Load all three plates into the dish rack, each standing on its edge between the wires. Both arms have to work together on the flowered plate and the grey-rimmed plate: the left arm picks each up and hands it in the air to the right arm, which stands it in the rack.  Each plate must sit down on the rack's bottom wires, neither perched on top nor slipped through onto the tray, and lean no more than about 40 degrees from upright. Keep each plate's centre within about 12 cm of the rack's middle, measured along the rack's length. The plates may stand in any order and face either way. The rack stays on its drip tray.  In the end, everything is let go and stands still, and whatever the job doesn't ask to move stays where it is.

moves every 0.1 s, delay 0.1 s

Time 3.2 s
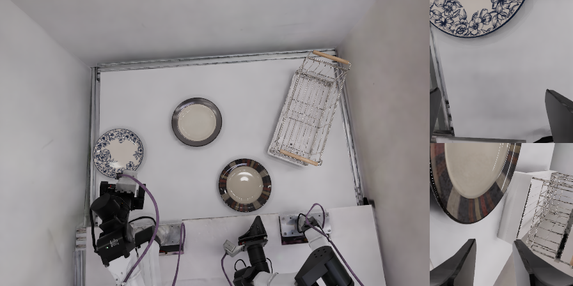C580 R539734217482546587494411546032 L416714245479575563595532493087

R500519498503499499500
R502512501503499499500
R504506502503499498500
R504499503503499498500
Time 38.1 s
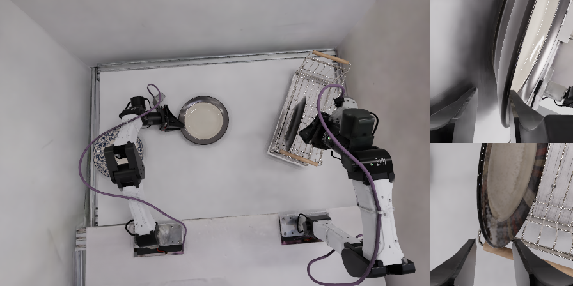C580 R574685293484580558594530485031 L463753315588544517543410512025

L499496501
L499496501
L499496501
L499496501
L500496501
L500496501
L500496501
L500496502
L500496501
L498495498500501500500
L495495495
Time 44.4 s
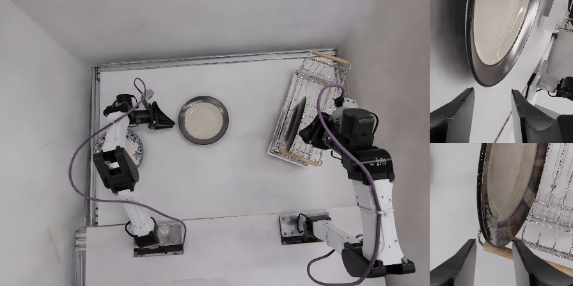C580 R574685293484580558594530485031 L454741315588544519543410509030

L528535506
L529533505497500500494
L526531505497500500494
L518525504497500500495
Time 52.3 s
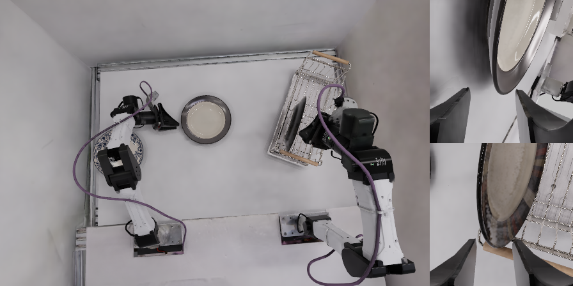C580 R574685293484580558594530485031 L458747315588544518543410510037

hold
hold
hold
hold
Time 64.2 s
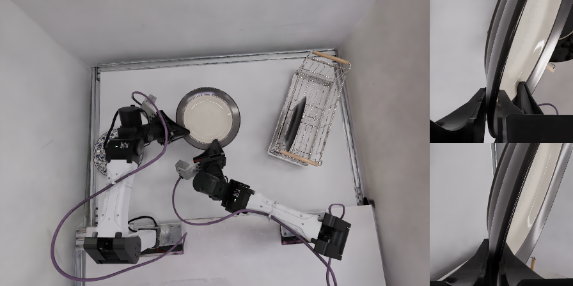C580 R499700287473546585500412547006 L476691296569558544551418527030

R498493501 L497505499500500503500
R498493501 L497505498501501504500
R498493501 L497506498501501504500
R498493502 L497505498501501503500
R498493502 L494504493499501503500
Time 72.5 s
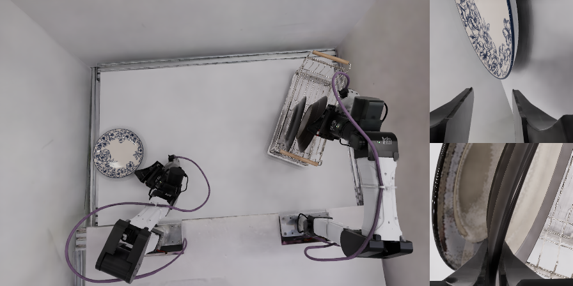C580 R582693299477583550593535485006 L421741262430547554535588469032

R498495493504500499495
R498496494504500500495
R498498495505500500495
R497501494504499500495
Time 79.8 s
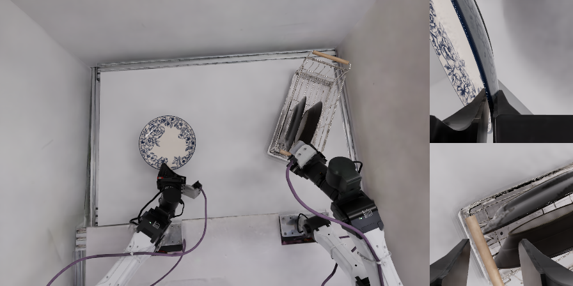C580 R561684276455557569557459571042 L458719268512560579485580442005

R487487496522479482500 L568443506507539493496
R487487496522479483500 L568441504507539492496
R487488495522479483500 L569438503508539491496
R486488495523478483500 L570437503508539491496
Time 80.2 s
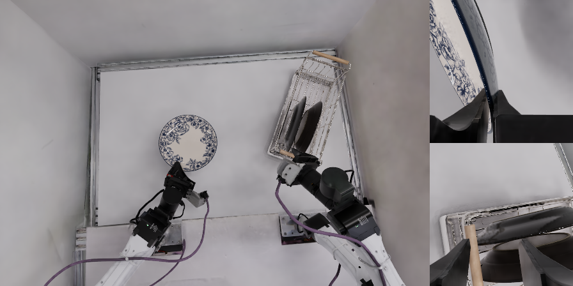C580 R556683272447553566531440574042 L472710268537561570470579447005

R485488494523478483500 L570438502508540491496
R485488494523478483500 L565440502508537491496
R485488494522478483500 L562440502508535490496
R485488494522478484500 L553443503509529489496
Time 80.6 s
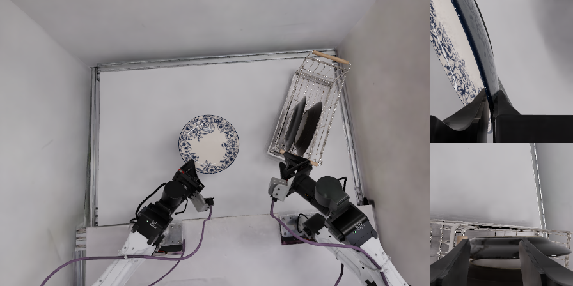C580 R551683269440551562506426567042 L484703269553563557458578453005

R485489494522478484500 L546445503510525489496
R485491492521478484500 L537450504510519489496
R484490491521477485500 L530453504510514490496
R484491491519479487500 L524457504510511490496
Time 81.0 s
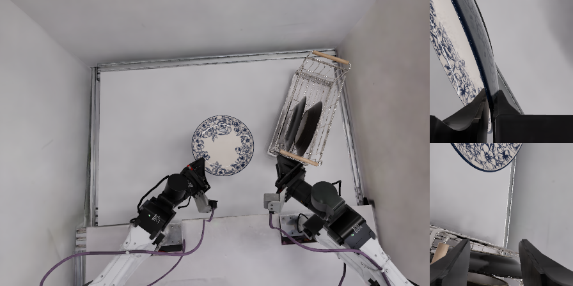C580 R546681267435551556477416550042 L491698270562562548453578459005

R485492492517481488500 L521459504510509490496
R487492493514484491500 L520461503510509489496
R489493494512487493500 L521461503510509489496
R493494496508491495500 L521460504511509489496
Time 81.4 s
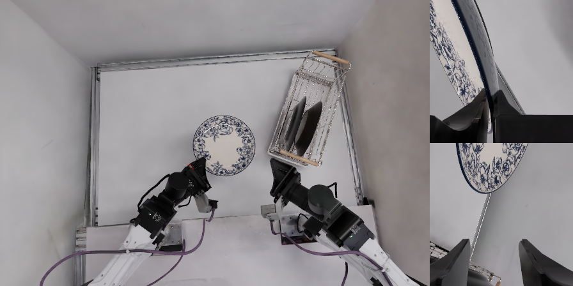C580 R542681265431551552463414535042 L491698269562563548452578459005

R495495497506494497500 L521460504511509489496
R497496498503497499500 L519462504510508489496
R498497499 L516468504509506490496
R498497499 L512477503507504492496
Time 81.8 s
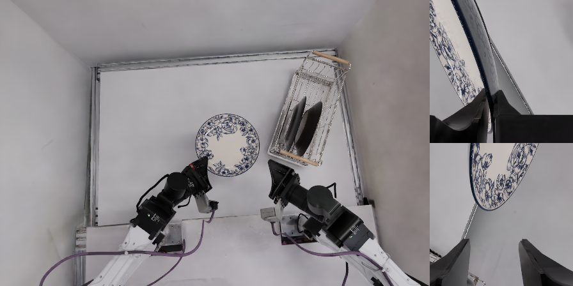C580 R542680264431551551460414531042 L494692270567557547455582465005

R498497499 L508486502505503495496
R499497499 L504491502503501497496
R499497500 L501495501
R500497500 L500497501
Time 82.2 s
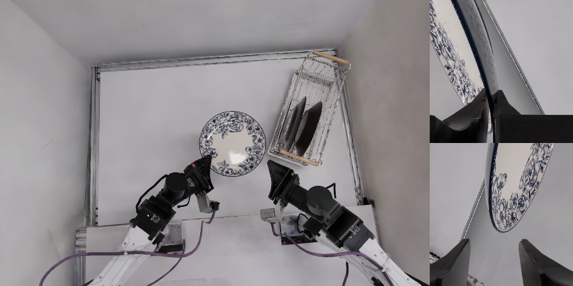C580 R541680264430551551459414531042 L496689271571552547458585469005

R500497500 L499498500
R500497500 L498499500
R500497500 L498500500
R500497501 L498500500
R500497501
R500497501
R500497501 L498500500
R500497501 L498501500
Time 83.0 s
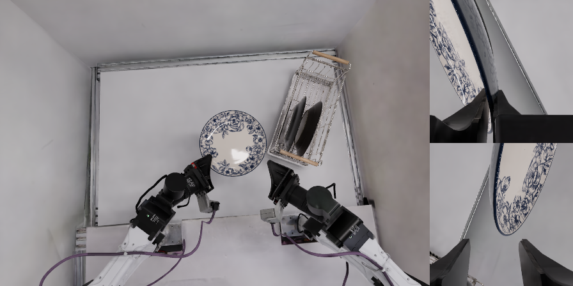C580 R541680264430551550459414531042 L496688271571551548458586470005

R500497501 L498501501
R500497501 L498502501
R500497501 L499502501
R500498501
R500498501
hold
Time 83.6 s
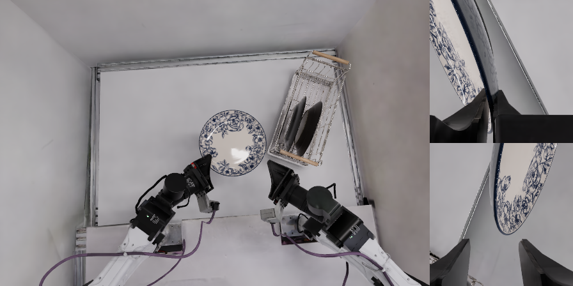C580 R541680264430551551460414530042 L496688271571552548458586470005

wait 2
R498502503
R495504505501500500500
R490509509
R486514511501500498500
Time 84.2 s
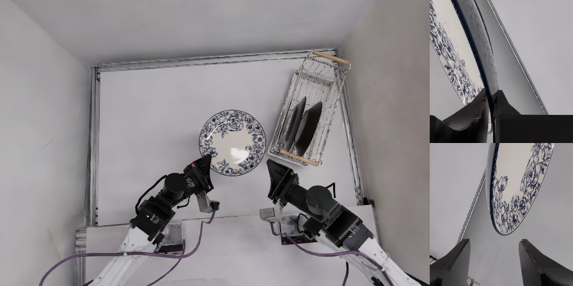C580 R539679266429549551461413529042 L496688271571552548458586470005

R482520513
R480526514499500497500
R482528514499501497500
R484527513499501497500
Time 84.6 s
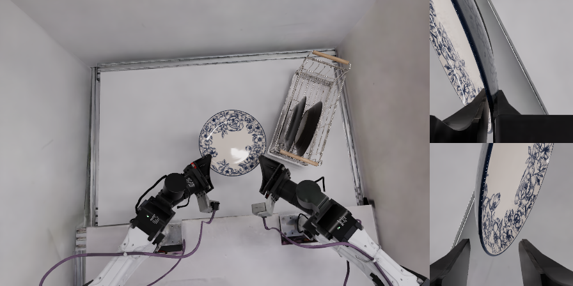C580 R533683269430550550459413529042 L496688271571552548458586470005

R488523509
R493520506
R497518502
R500516500497501498500
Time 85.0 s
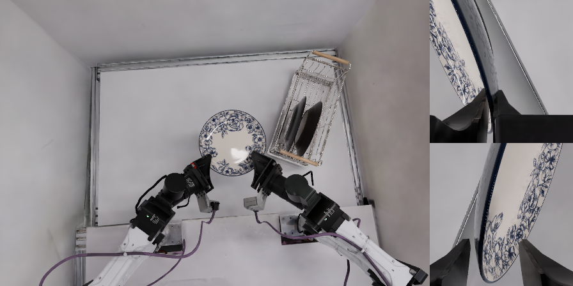C580 R530685272430549551459413528042 L496688271571552548458586470005

R501516499497501498500
R502516498497501497500
R502515498497501498500
R502515498497501498500
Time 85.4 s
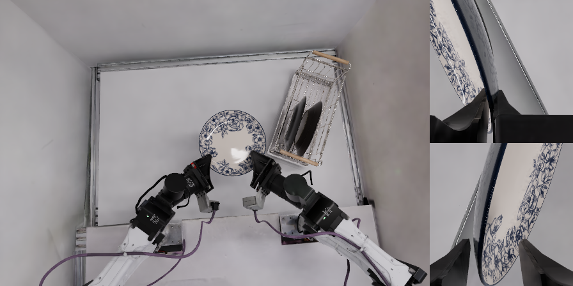C580 R529685272430550551459413528042 L496688271571552548458586470005

R502514498497501498500
R502511498497501498500
R501506499
R501504499
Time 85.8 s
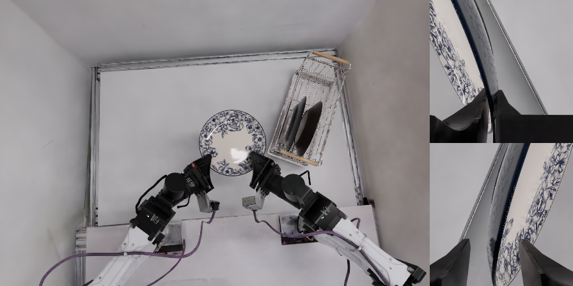C580 R530688272431552551458414529042 L496688271571552548458586470005

R501503499
R501503499
R501502499
R501502499
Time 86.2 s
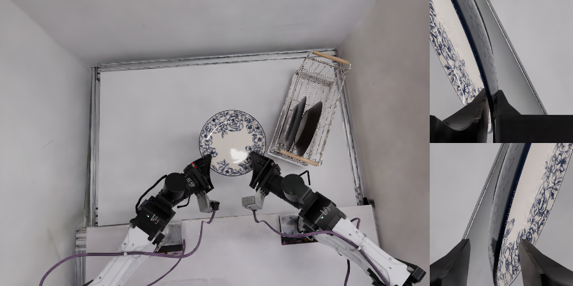C580 R530689272431552551458415530042 L496688271571552548458585470005

hold
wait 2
R500501500500500500460
R500500500500500500460
R500500500500500500472
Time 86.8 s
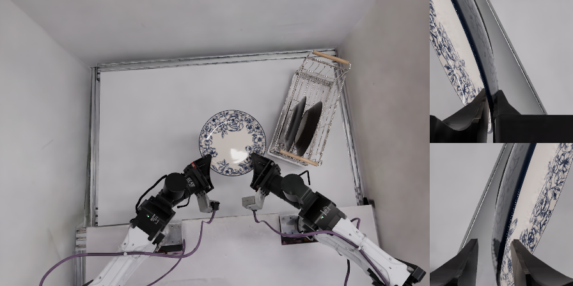C580 R530689272431552550457415530008 L496689271571552548458585469005

R500499500500500500493
R500499501500500500493
R500499501500500500493
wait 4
L500499500501500500527
L500499500501500500527
L499500500500500500523
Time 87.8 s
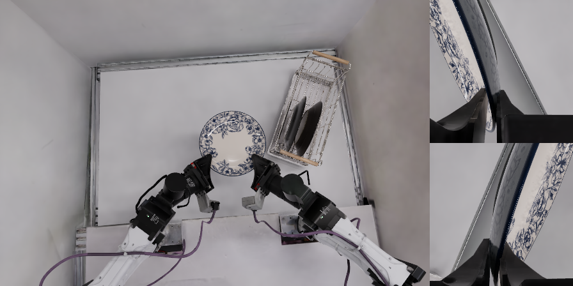C580 R530691271432555549456416533008 L496687271571550549459587471030

R499492501503499502493 L498506498
R499491501504499502493 L498506498
R499491501504499502493 L499506497
R499491501504499502493 L498506497
R499491501504499502493 L496507494497501502500
R499491501504499502493 L493508490496501503500
R499492501504499502493 L486504483495502503500
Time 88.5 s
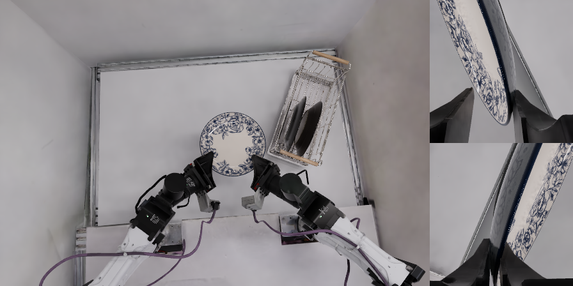C580 R530691271432555549456416533008 L496686271572550549459587472031

R498493501503499502493 L479502477494503504500
R500492505502504503493 L473499474493502504500
R502490509501508504493 L471498472493502504500
R505485516500515507493 L473502473492502504500
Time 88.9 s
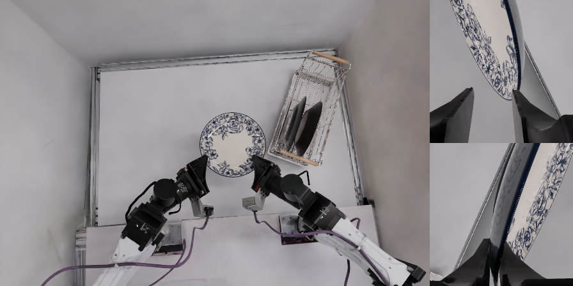C580 R531691271434555550455417533008 L489675267573544553462590478031

R506477523500522511493 L475514474489502505500
R506468530500529515493 L480524479486502506500
R505458535501533518493 L484527482486502506500
R503445538503536522493 L489528486486501506500
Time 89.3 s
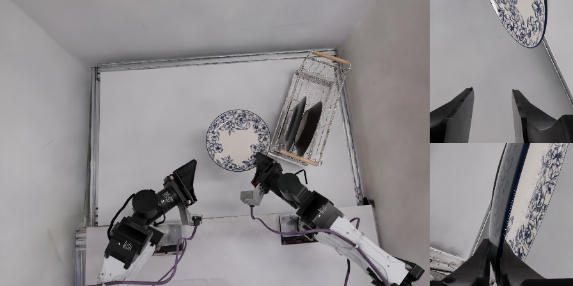C580 R535692277446557561465418545008 L483670263573542554463591480031

R504438539505538524493 L492527488487501505500
R505438538505538524493 L495529490487501505500
R507443537505539523493 L496530491487501505500
R509448535504539521493 L496532492487501505500
